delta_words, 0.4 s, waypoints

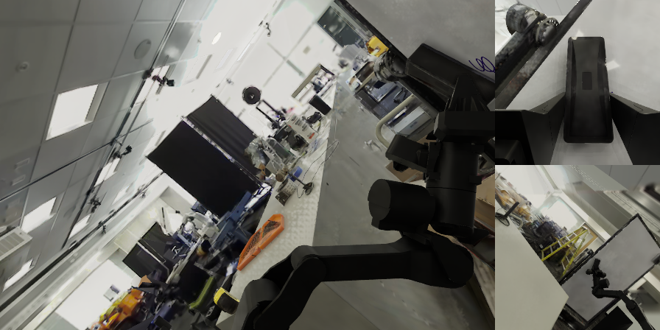R 246 193 409, 83 -51 21, -9 -51 -86, 44. Camera 342, -8 7 99, 65 76 0

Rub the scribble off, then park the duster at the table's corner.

R left 3 up 9 near 19 cw 1 close 44
